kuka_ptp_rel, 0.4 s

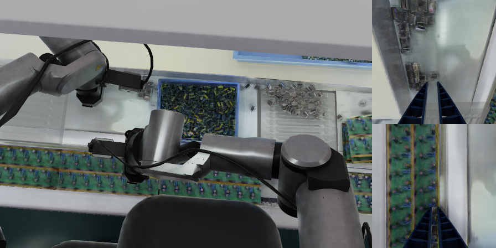R joints -60 -15 81 -83 127 -57 84, 257 128 6, 0 34 -94, 100 1 0, 9. L joints -65 47 -75 -73 -103 -66 -42, 413 223 34, 0 0 -100, -100 0 0, 16. Camera 129 -16 1127, 20 2 -98, 8 -100 0

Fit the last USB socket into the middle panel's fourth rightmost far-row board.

R: GRIP(0.0)
L: PTP_REL {A1 0.24, A2 -0.55, A3 -0.15, A4 0.36, A5 -0.33, A6 0.34, A7 -0.23}
L: GRIP(16.7)
